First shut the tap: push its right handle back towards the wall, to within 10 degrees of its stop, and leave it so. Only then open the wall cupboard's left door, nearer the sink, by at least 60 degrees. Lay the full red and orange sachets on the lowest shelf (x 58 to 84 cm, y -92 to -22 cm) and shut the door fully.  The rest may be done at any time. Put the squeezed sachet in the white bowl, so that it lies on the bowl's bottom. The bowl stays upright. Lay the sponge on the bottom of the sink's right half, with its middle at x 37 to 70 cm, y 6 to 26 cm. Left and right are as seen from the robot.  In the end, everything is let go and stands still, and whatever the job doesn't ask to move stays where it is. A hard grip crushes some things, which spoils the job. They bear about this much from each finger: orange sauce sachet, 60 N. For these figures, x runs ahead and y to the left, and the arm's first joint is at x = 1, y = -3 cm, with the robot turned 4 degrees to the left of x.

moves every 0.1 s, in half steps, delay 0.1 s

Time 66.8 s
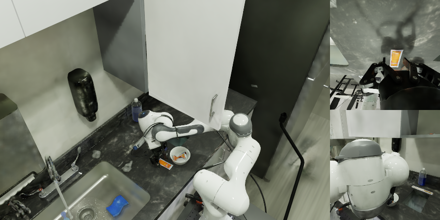C544 R502851504529593478556502583067e596767492

R494506509506496501500
R495504503
R496504499
R496502497
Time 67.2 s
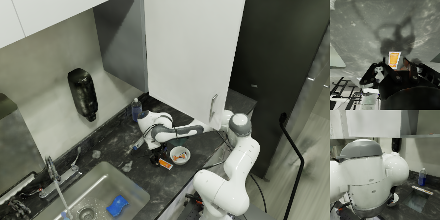C544 R501852506529594481554500584067e595767492

R499502496
R499502496
R501502496
hold
hold
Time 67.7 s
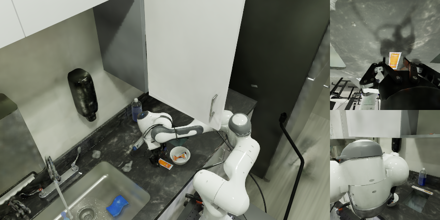C544 R501852506529594482554500584067e595767492

hold
hold
hold
R502498500500500500460
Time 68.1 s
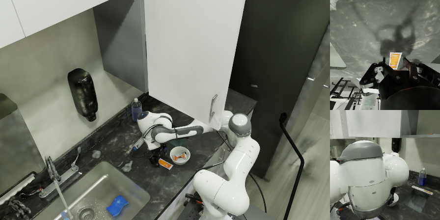C544 R501852506529594481554500584067e595768492

R502498500500500500460
R500498500500500500460
R500498500500500500460
R499500496498500500460
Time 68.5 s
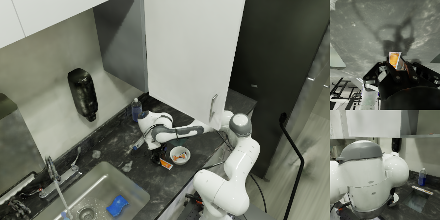C544 R501852506529594482554500584039e596768492

R499502496498500500465
R499502496498500500466
R499502496498500500467
R494480489500502498467
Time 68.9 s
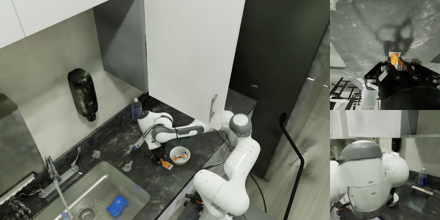C544 R501852506529594482554500584034e596768492

R487458481500504498490
R485432483502510500490
R488408486504518501490
R492414513505536505490
R498428536504554509490
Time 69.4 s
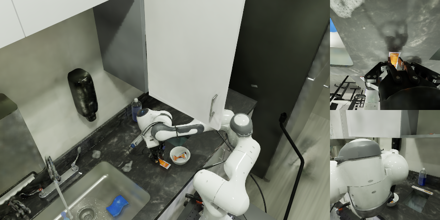C544 R497845504525595482558501582034e596767492

R507450564504570513490
R505468584503578519490e552482469
R515470594500584520490e557484464
R525466598500586520490
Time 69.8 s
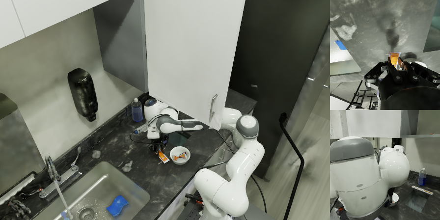C544 R498839514511597480580503560034e603765488

R541454599501586516490
R549444598501586514490
R556422597504586511490
R560404596507586507490e541448451
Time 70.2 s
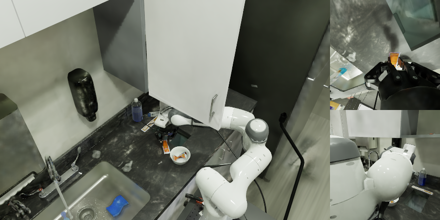C544 R505835529494598481597510521034e613765481

R560380594509586504490e529430452
R563364593510584500490
R562348586511582496490
R561340580513580494490
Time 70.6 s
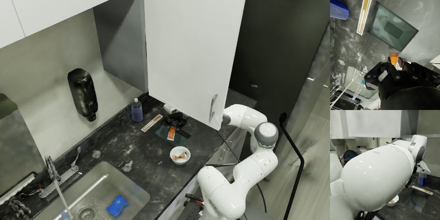C544 R516820543483598491597515479034e620761474

R558334571513578496490
R558330563513576496490
R557328557510576500490
R556326553509574504490
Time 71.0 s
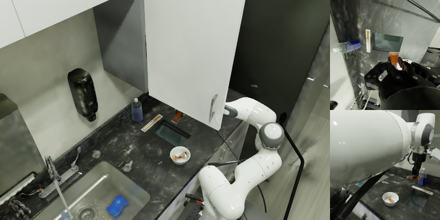C544 R525797555481598505581519445034e622751468

R552324548508574510490e475398449
R549322545508574514490e473402448
R543318544507576519490
R535316543506578523490
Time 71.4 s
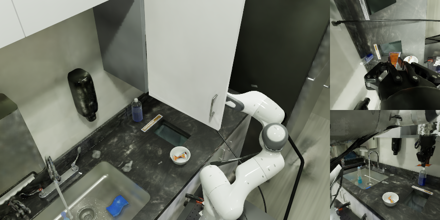C544 R535773563478596518554527420034e622741461

R520316544505578527490
R510318545504576533490
R489324549503574537490
R474332552501574541490
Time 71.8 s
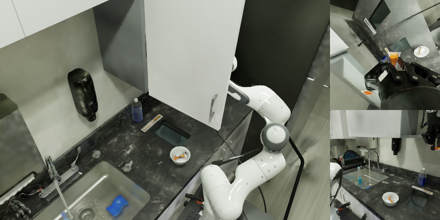C544 R541748570472591531515536408034e619733456

R449346558498572544490
R427356564497570548490
R404378572495568550490
R392396578491566551490e400446535
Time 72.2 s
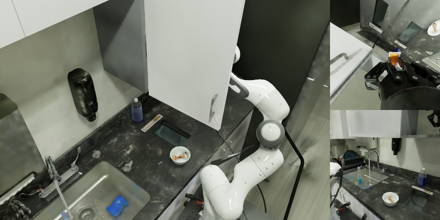C544 R537728579464583542472534410034e613728457

R386416581489562551490e398452538
R386426581489558551490
R401436565491548541490
R416442550492540535490
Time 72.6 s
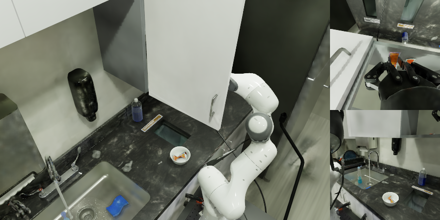C544 R522721591457576550440517422034e603724463

R444448527496526522490
R465454512498516512490
R480458500499508506490
R482462497
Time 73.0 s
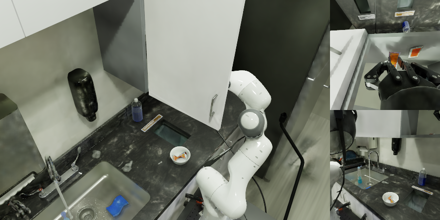C544 R516719596456572553429507430034e597723467

R481464494
R477468492
R479472492
R487482494
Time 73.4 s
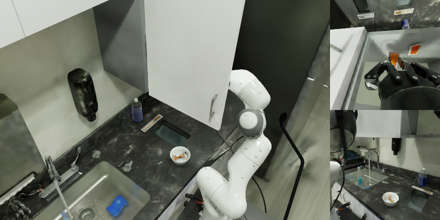C544 R515716596455572553428506431034e596722467

R496492497
hold
R506506501
R504508501
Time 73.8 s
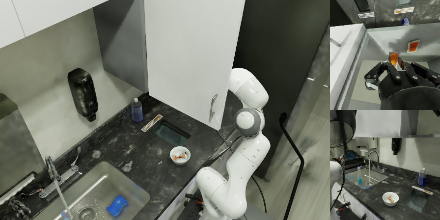C544 R513713596456572554427507432034e594720466

R500506498
R498504498
R498502498
R498502498
R496502497
R497502495
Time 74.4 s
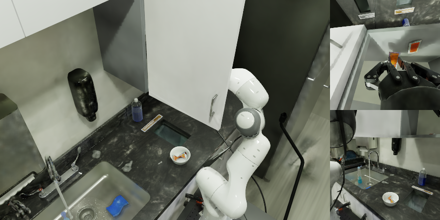C544 R514714596456572554427507432034e594721466

R497500495
R497500495
R497500495
hold
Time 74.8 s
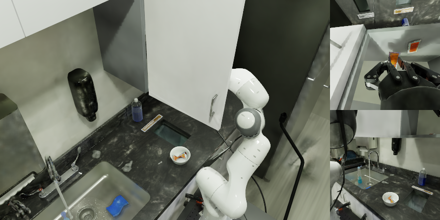C544 R514714596455572554427506432034e594721466

hold
hold
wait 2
R490518510500502502490
R478534520499502506490
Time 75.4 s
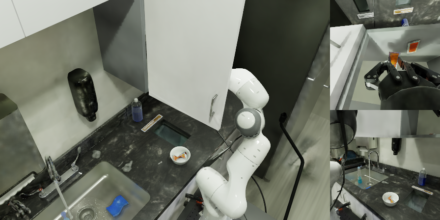C544 R513714596455572553428506431034e594721467

R468550531496504509490
R460560540496506511490
R465556538498508512490
R472548533501508508490
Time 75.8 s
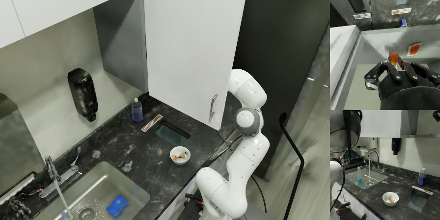C544 R509721598453573550429502430034e594723469

R483536527503508507490
R491526525506508503490
R498514520506508501490
R501506518506510501490
